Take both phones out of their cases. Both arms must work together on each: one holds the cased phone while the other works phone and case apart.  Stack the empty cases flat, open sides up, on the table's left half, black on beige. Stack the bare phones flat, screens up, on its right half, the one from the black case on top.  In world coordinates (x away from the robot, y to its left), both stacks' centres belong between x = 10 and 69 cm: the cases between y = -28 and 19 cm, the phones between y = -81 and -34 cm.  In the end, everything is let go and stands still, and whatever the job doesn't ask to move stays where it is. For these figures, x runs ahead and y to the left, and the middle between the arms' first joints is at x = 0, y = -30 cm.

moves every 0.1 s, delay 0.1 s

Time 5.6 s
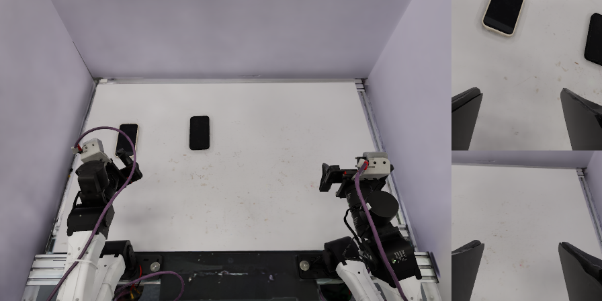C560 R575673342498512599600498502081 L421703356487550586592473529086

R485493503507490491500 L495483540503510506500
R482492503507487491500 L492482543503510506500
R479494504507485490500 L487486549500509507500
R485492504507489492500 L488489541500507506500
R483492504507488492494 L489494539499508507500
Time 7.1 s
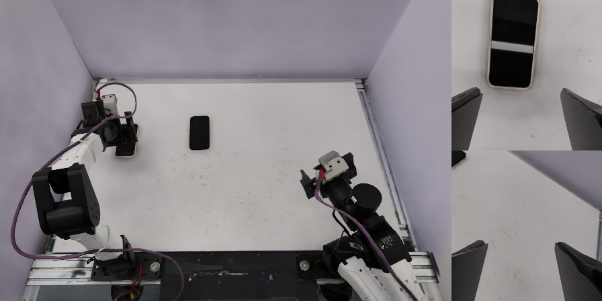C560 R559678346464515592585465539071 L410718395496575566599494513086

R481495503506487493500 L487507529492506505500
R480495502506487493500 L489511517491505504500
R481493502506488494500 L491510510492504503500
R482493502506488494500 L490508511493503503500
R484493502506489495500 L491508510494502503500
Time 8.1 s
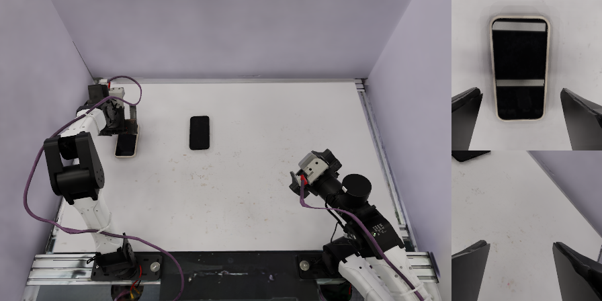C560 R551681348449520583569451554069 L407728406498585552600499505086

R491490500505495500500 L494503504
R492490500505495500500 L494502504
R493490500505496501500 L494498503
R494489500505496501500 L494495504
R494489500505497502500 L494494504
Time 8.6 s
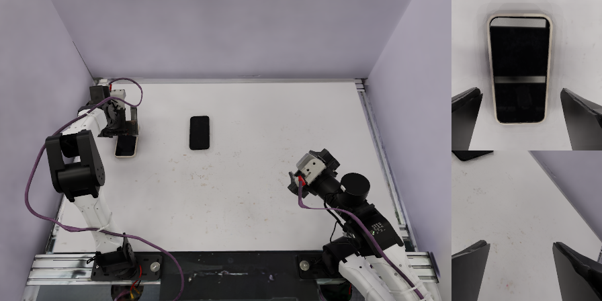C560 R550682348447521582566450556069 L406731406499587550600499505086

R495489500505497502500 L494494504
R496491500504498502500 L494494504
R497494499503498501500 L495494504
R498496499 L496496503
R499499499 L497499500
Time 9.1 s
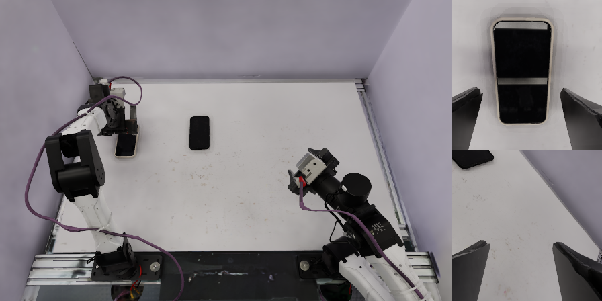C560 R548679348445517582566449555069 L406729408497586551600500505086

L498501498
L499502498
L500502499
hold
hold
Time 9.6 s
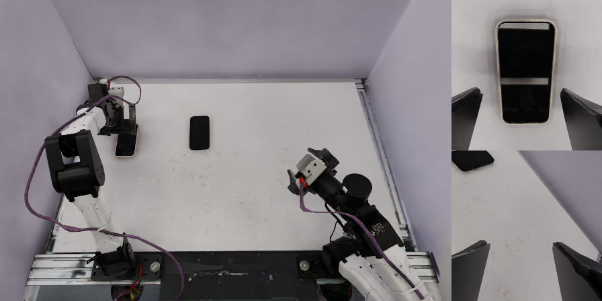C560 R548679348444516581565448555069 L405729407497586551600501505086

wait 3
L502504493498500499500
L503507488497500499500
L504508486496500498500
L504512484495500498500
L504511485495500498500
L503511485496500499500
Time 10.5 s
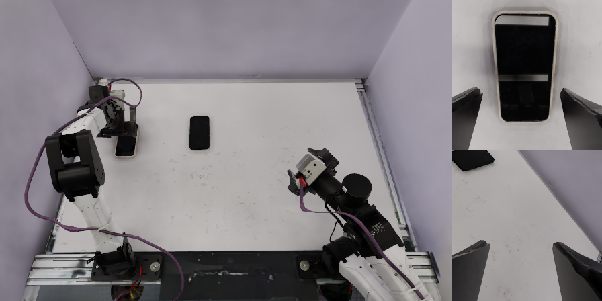C560 R548679348444516581565448555069 L405731406497587549600501505086

L503511485496500499500
L502513487496500499500
L502511492497500499500
L501511494497500499500
L501511494497500499500
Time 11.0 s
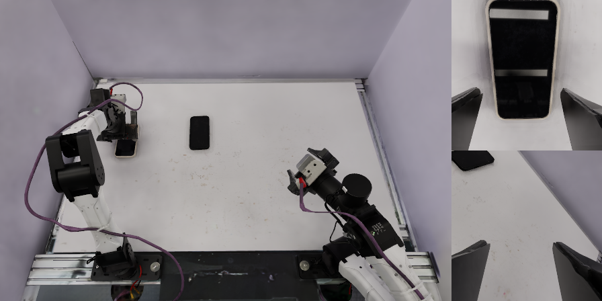C560 R548679348444516581565448555069 L406734403498589546600500505086

L501510494
L501507495
L501505495
L501505495
L501504495
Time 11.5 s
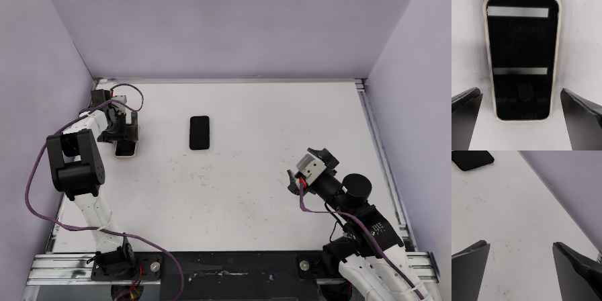C560 R548679348444516581565448555069 L406735403498590544600500505086

L500503497
hold
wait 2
L501504500499500500500
L502507500
L502510500498500500500
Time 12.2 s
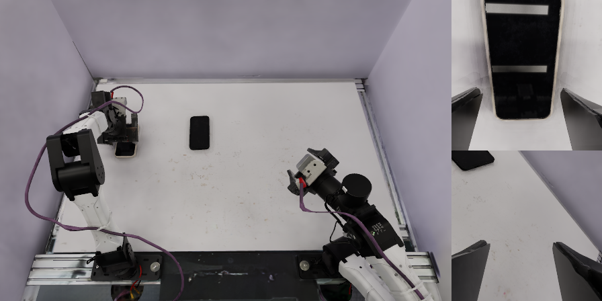C560 R548679348444517581565448555069 L406737401498590543600500505086

L502511501498500499500
L502511502498500499500
L501508503
L501505504499500500500
L501503505
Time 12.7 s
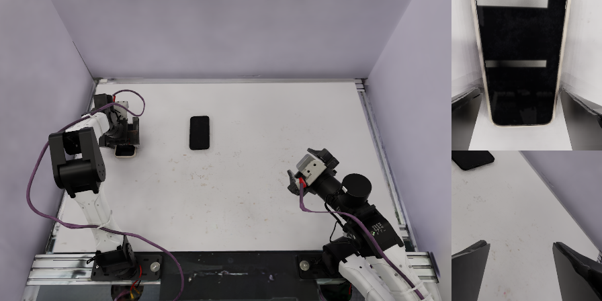C560 R548679348444517581565448555069 L406741400499592539600499505086

L501501505
L501501505
L501501505
L501500505
L501500505
L501500505
L501500505
L501500503
hold
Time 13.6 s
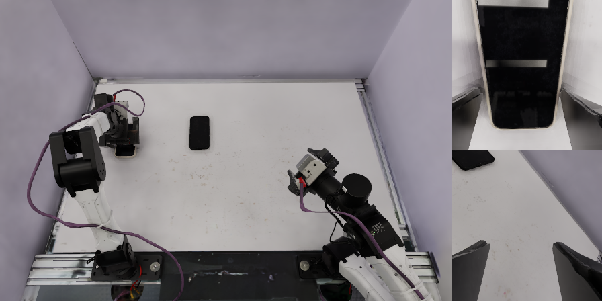C560 R548679348444517581565448555069 L406741401498592539600499505086

hold
hold
L501500500500500500460
L500500500500500500460
L501500500500500499460
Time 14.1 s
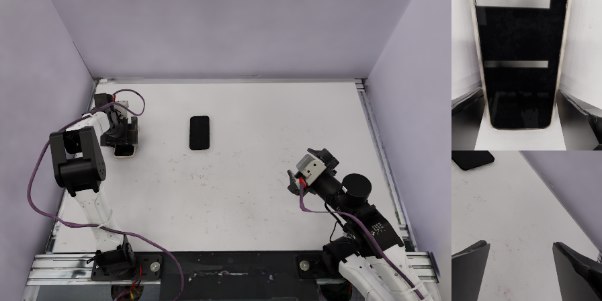C560 R548679348444517581565448555069 L405741401498592540600500505075

L500500500500500499460
L501500500500500499460
L501494500
L502488500
L502474500
L502461500
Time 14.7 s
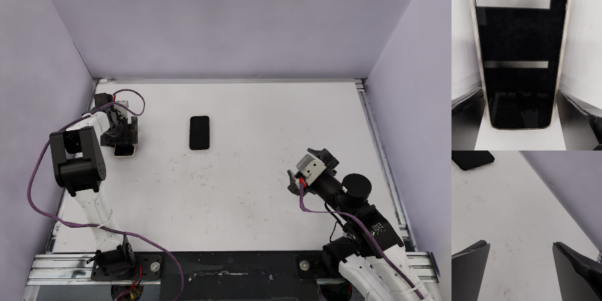C560 R548679348444517581565448555069 L405741401498592539600500505075

L506456497501506499490
L511454496503511500490
L519459489505519499490
L524459486506525499490
R496500501502498499495 L529459486508529498490
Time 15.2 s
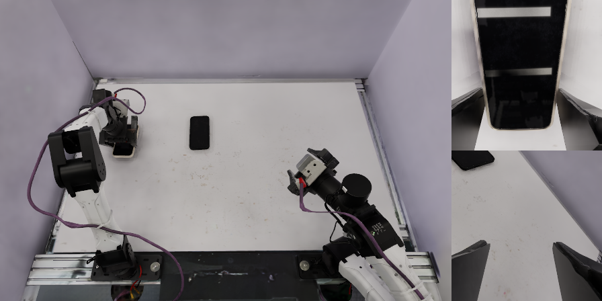C560 R548679348444517581565448555069 L407737398502594534600498498075

R492502501504495499495 L532463484508532498490
R483504503509489497493 L533468482507533498490
R475502504514484497500 L533471480506533498490
R468498505518479497494 L533471480506533497490
R465493505521477498500 L533471480507533497490
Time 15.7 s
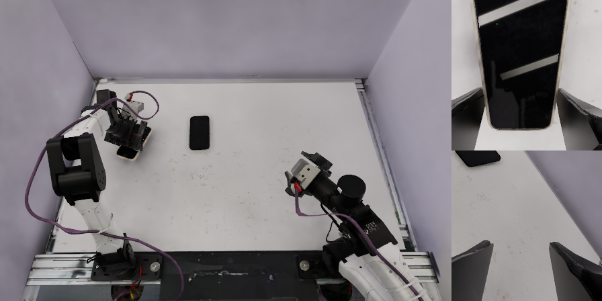C560 R546684348441517579560445558061 L415732393514593534595497469075

R464490505523476498494 L533471479507533497490
R463487504524475498500 L533471478507533496490
R464485504525475499494 L534472478506533496490
R464484503526475499500 L534473477506533496490
R465485502527475499495 L534474476505533496490
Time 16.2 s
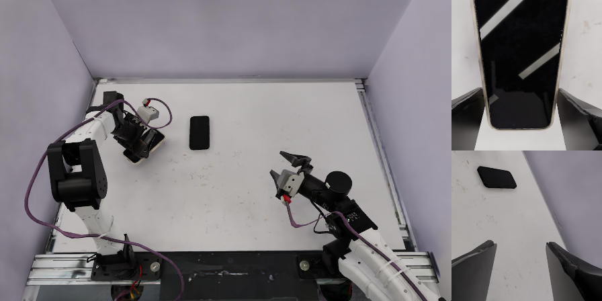C560 R533689352421510561539431561053 L426728387528592528576496435075

R465484500527475499500 L535474474505533495490
R466483499528475500494 L534474473504533495490
R467483499528475500500 L534474472504533494490
R468483498528475500494 L534474472504533494490
R468483498528475500500 L534474472504533494490
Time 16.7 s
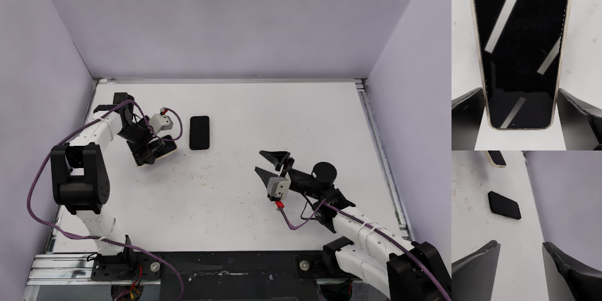C560 R521694354408505538518419555045 L436725380538591516548496412075

R468481498528475500494 L534473472504532494490
R467478500529475500500 L534471472505532493490
R467478501529475500494 L534470473505532493490
R467483500528475500500 L534469474505532492490
R467488498526474499495 L533468474504532493490
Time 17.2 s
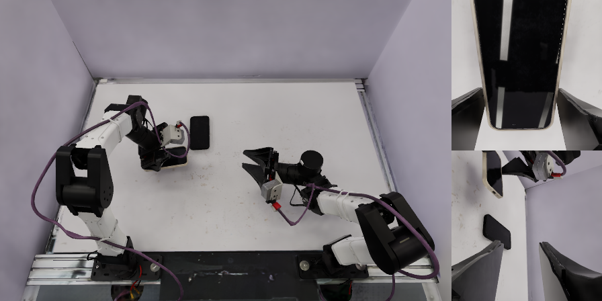C560 R511696357401503514502408538038 L445724373543590502513496401075

R467492497524474498500 L533468474504532492490
R467495497523474498494 L533469473504531492490
R469502496519476497500 L531471471502530492490
R477506493512481497500 L524474475501523493490
R481510490507487497500 L520474477501519493490
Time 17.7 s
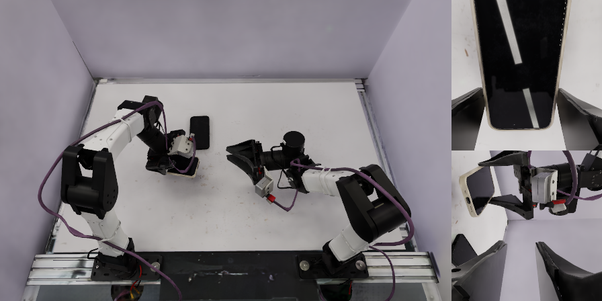C560 R500694359401506489493401510030 L455720367543590488477498403075

R484510489503490498500 L517477479501516493490
R484509490502492499500 L517478479500515494490
R485507494501494499500 L517478480500514494490
R487504495500495500500 L515477482500512494490
R488501497500496500500 L513479482499510494490
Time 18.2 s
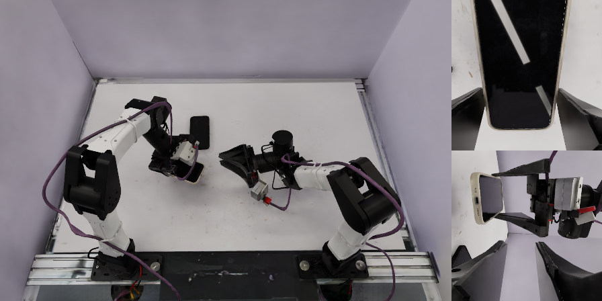C560 R495699356402510481489401505030 L460718364541589482460500408075

R488501498500497500500 L512480482498509494490
R488500499 L512481482498509495490
R488498499 L512481482498508495490
R490496501 L509483484498506495490
R492494501 L507484485497504495490
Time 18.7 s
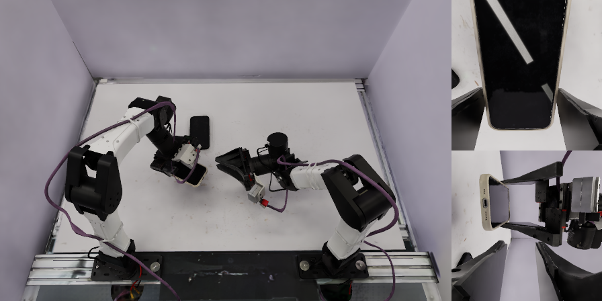C560 R493702355403510479488401505030 L462717363540589479452501412075

R494493502 L505484486497503495490
R494494502 L505484487497502495490
R494494502 L505485487497502495490
R494494501 L505486488498501496490
R495495501 L504489490499500497490
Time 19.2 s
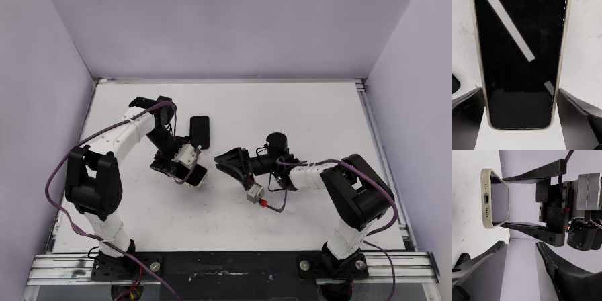C560 R492702355403510479489401504030 L463716362541588477450501413075

R497497500 L502490493
L502493496
L501497498
hold
L499503501
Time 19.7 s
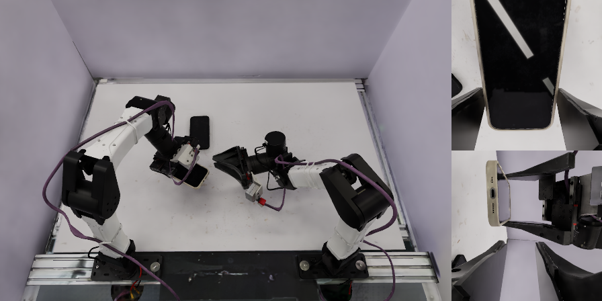C560 R491700355403510478489401504030 L464712359544587477449502414075

L499503501
L499503501
L499503501
L499503501
L499503501
L499503501
L499503501
L499503501
L499503501
L499503501
L499503500
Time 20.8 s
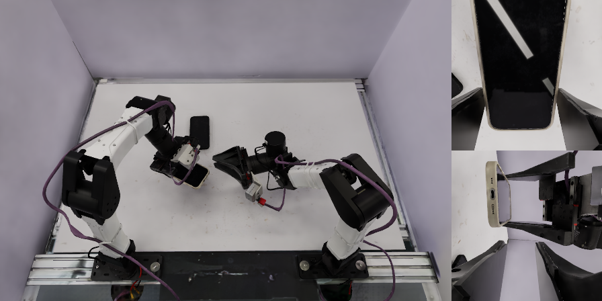C560 R491700355403510478489401504030 L464712359544587477450503414075

L499503500
L499502499
L499502500
hold
R496499497501500499500
R493497495
R491497494
